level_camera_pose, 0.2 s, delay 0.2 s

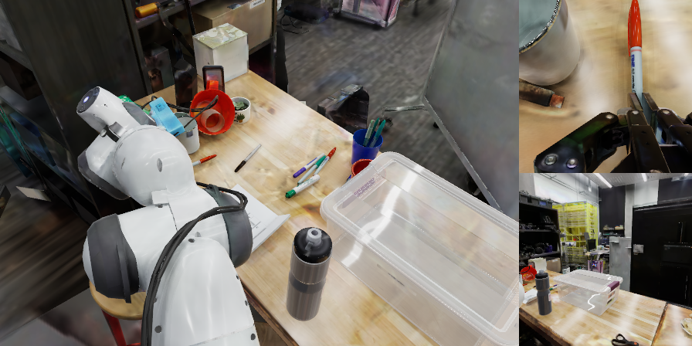R -222 778 791, 42 86 29, 51 4 -86, 9. Camera 807, 0 71 70, 100 0 0
R444695448542586529551504414009

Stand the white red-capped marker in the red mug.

R464674441552581527503529404000
